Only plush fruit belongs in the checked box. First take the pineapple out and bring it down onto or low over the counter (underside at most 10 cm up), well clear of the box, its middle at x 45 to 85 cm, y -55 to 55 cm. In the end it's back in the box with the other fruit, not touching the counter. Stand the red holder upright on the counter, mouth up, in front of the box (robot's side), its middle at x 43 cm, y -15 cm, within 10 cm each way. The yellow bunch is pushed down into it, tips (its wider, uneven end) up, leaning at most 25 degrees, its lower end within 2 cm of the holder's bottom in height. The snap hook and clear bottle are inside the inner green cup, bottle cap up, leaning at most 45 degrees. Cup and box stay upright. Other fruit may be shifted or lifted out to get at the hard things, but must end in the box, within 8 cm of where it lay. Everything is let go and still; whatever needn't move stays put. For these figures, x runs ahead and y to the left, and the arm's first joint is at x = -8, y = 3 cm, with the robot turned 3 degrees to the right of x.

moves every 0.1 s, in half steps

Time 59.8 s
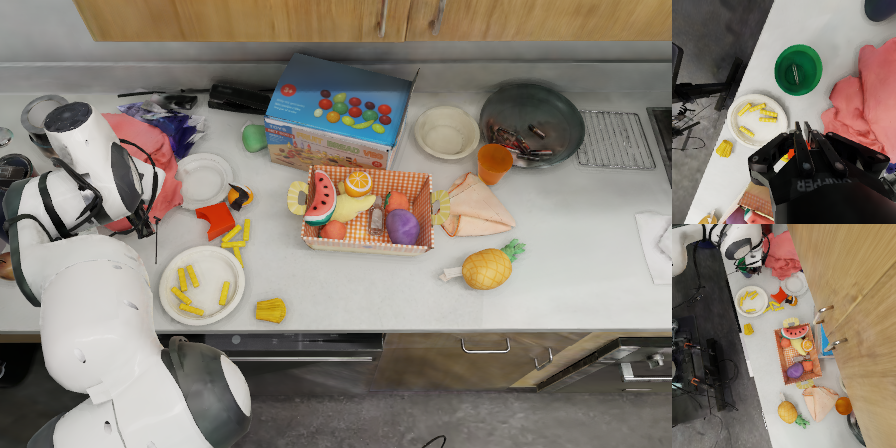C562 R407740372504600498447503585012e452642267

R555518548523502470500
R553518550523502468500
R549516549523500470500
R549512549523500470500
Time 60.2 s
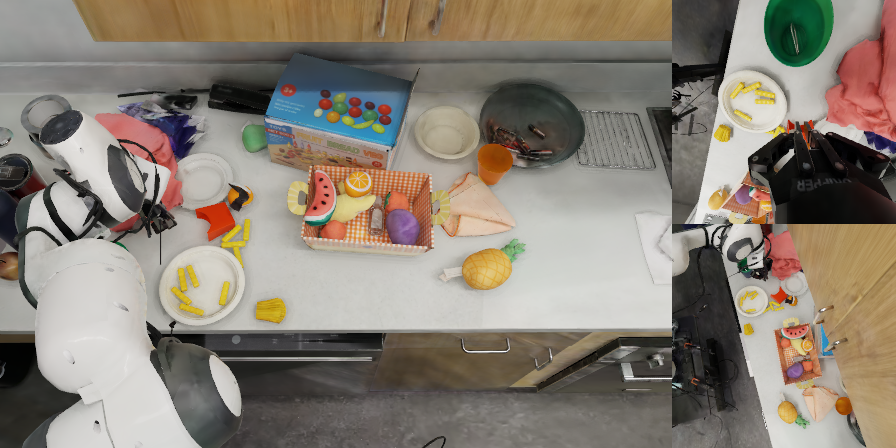C562 R416743378519598507450504587012e449644267

R532508540518500478500
R527506535518498482500
R521504532516498484500
R521504532516498484500
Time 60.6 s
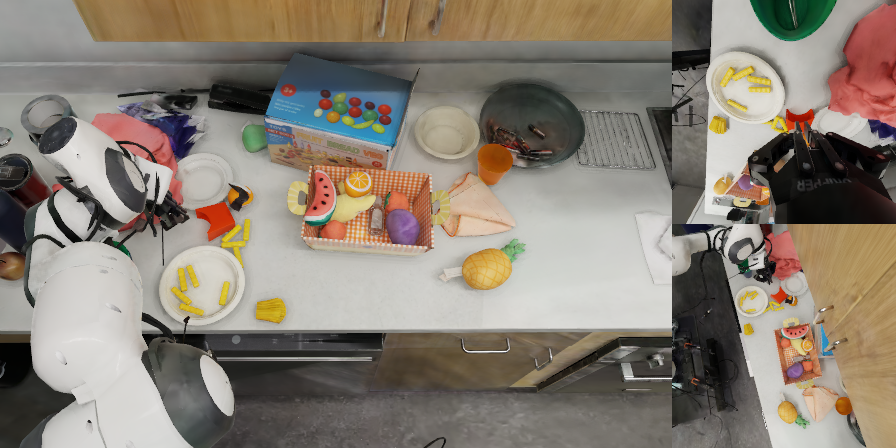C562 R421744382528595512452503588012e447646268

R519504528514498485500
R515504528513496487500
R513504526511496487500
R511502525511496487500
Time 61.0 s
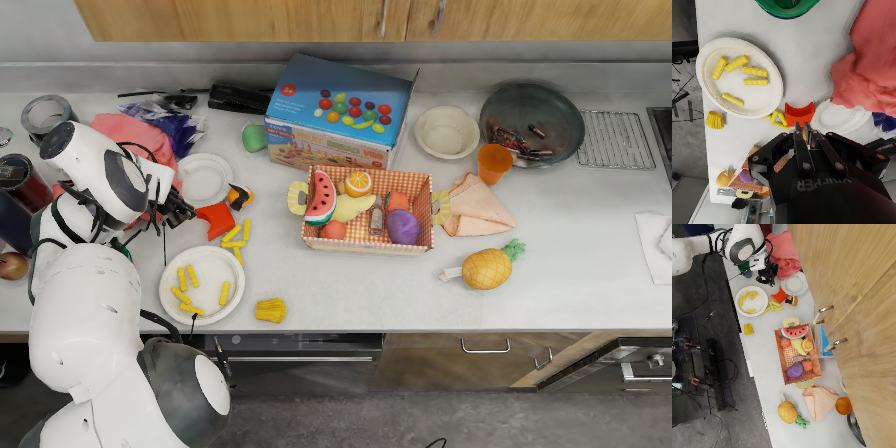C562 R425745384533593515453502588012e446647268

R510502523511496489500
R508502521511496489500
R502500518509494493500
R499500514507494495500
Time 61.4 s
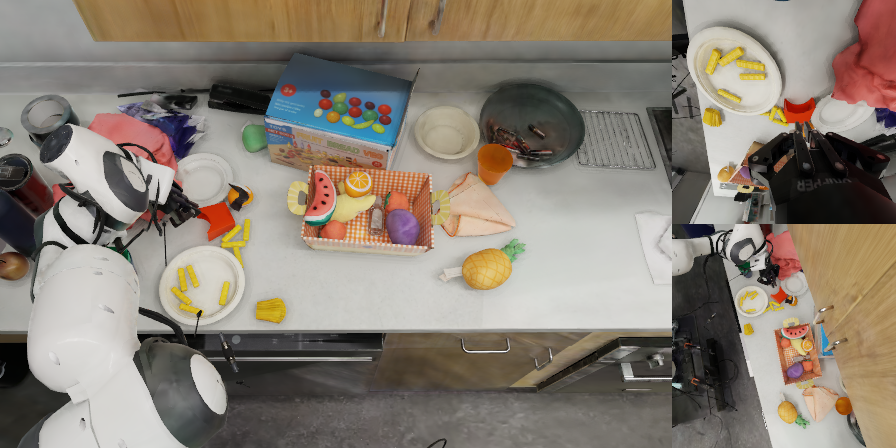C562 R426745386536592517454502589012e445648268

R497498512506494497500
R497498512506494497500
R497498512506494497500
R495498510506494497500
R495500508504496496500
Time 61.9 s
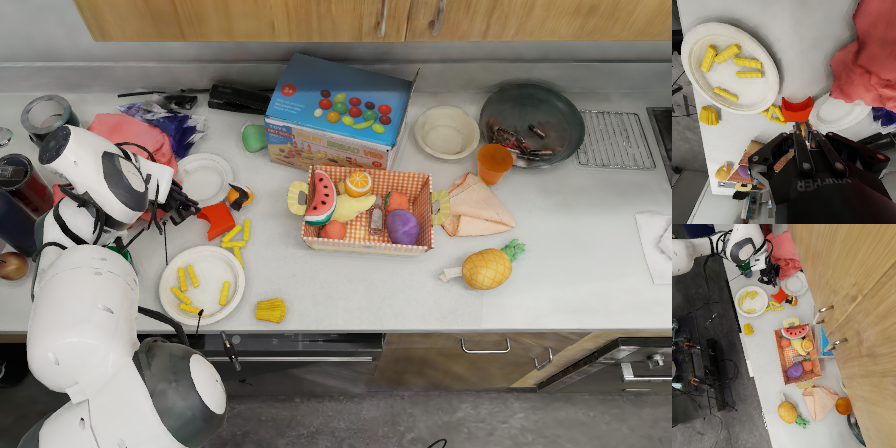C562 R426745387537591519453501588012e445649268

hold
hold
hold
hold
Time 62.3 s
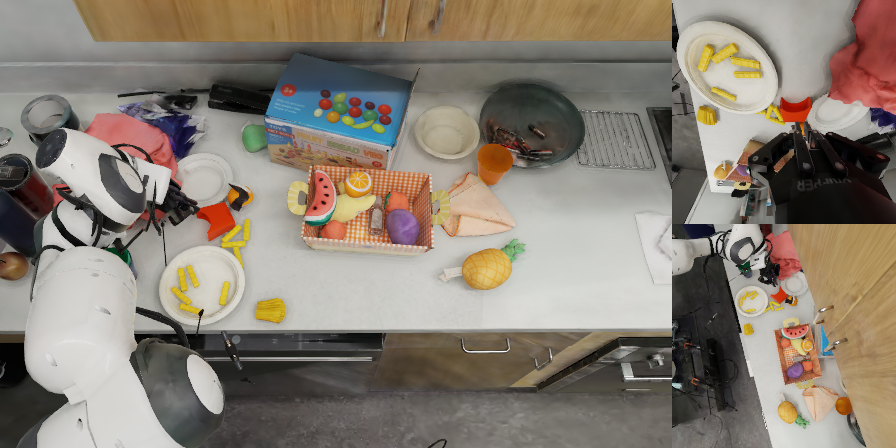C562 R426745388538590520452501588012e444649268

hold
hold
hold
hold
R506512501500500502540
